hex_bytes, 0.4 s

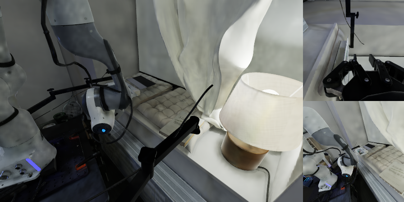R -262 365 714, -21 0 98, 0 -100 0, 40. Camera 537, 0 52 85, 100 0 0

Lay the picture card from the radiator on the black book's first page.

8008008008008008008A3
